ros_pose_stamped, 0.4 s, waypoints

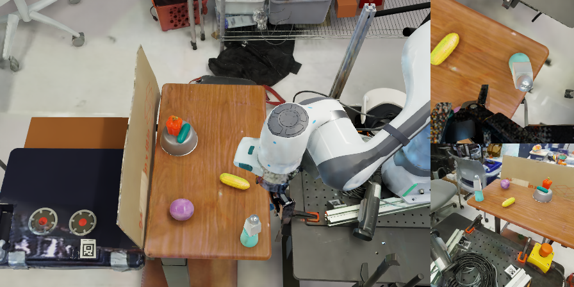R 425 213 233, 0 -3 -100, -49 87 -3, 88. Camera 517 695 1250, 4 -52 -85, -100 -8 0
pose: {position: {x: 0.4254, y: 0.2129, z: 0.2325}, orientation: {x: 0.256, y: -0.967, z: 0.015, w: 0.003}}
gripper: {position: 0.0882}

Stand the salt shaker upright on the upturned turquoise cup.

pose: {position: {x: 0.4254, y: 0.2165, z: 0.2320}, orientation: {x: 0.260, y: -0.965, z: 0.001, w: 0.005}}
